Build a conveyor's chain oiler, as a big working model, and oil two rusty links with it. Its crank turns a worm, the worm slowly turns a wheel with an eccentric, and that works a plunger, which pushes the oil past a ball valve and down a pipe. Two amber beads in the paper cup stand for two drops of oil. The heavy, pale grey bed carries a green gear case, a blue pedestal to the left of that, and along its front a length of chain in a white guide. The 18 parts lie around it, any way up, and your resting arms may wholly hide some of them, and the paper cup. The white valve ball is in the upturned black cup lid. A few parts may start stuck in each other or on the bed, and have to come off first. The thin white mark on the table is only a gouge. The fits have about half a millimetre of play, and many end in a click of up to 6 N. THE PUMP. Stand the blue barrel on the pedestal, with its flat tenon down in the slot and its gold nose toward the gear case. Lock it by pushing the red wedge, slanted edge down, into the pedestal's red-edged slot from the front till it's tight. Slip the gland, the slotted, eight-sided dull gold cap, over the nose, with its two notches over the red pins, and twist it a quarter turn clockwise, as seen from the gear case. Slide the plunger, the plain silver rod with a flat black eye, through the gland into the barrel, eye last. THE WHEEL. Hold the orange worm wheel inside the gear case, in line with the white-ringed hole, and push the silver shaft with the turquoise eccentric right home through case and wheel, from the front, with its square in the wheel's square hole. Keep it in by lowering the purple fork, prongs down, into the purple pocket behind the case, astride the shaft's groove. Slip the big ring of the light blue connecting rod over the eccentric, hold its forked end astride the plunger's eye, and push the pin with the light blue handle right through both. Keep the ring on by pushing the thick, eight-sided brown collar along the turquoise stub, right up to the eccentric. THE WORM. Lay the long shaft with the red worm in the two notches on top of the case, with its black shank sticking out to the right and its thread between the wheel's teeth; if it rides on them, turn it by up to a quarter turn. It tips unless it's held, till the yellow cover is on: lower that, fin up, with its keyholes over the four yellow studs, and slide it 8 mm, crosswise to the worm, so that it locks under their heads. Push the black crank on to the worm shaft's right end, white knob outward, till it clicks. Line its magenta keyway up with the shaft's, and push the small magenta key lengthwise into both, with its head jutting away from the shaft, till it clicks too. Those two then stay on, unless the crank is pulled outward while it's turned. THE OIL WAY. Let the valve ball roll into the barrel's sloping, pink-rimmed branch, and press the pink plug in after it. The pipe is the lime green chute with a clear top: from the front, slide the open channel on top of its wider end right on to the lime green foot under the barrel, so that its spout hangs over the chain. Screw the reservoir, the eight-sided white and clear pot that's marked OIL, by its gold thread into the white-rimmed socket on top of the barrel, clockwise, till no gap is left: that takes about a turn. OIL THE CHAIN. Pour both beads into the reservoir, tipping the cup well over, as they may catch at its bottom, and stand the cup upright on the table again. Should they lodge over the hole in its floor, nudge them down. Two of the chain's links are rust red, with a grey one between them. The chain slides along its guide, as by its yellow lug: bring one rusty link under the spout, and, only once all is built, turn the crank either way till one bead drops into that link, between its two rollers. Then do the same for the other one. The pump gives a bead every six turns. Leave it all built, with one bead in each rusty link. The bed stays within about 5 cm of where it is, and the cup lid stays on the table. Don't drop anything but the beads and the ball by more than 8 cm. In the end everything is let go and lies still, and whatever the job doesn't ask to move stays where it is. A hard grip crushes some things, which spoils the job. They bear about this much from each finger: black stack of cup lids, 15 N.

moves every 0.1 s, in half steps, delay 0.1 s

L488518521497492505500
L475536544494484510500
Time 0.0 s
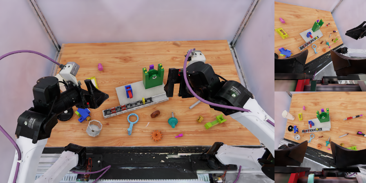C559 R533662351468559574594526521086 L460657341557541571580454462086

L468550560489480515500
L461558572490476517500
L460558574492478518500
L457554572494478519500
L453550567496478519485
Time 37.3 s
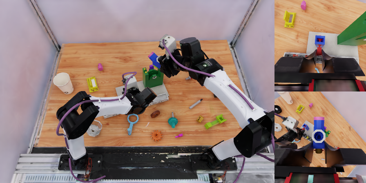C559 R524673384441554560567491574034 L484723378471549582593496535015

L509510468492510498490
L509510468492510498490
L509510468492510498490
L509510468491510500490
L509510468491510500490
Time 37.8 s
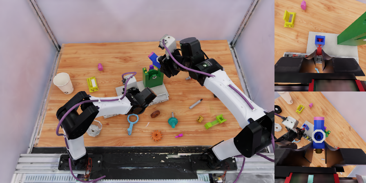C559 R524673384441554560567491574034 L484723378472549582593495535015

L507512467491510500490
L509510468491510500490
L507512467491510500490
L507512467491510500490
L507512467491510500490
L507512467491510500490
L507512467490510501490
L507512467490510501490
L507512467490510501490
L509510468491510500490
L502504476492500498490
L497496485493492496490
L496502482490496497490
L494508478489502496490
L499514477493506496490
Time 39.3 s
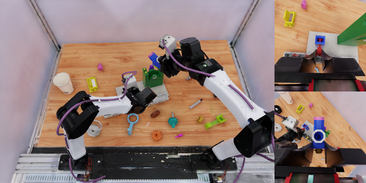C559 R524673384441554560567491574034 L484722377471550581593495536015

L505518475495510497490
L509518475498510499490
L514516476502508501490
L515512474501502503490
L516506475499498502490
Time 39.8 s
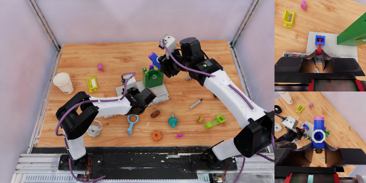C559 R524673384441554560567491574034 L484723377472549583593494536015

L511504472493496501490
L507500472489494496490
L502504469486498492490
L499506465483502490490
L505510466488506493490
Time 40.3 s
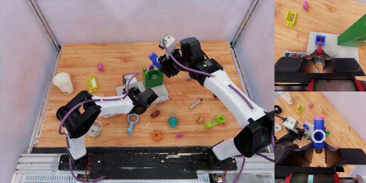C559 R524673384441554560567491574034 L484723377468548581592496538016

L511512467491508495490
L511512467493508496490
L510512466491508495490
L510512466491508495490
L510512466491508495490
L510512466491508495490
L509512468491508495490
L510512466490508497490
L510512466490508497490
L510512466490508497490
L510512466490508497490
L510512466490508497490
L510512466490508497490
L510512466490508497490
L502504476492500498490
L495496484492490498490
L493502480490496497490
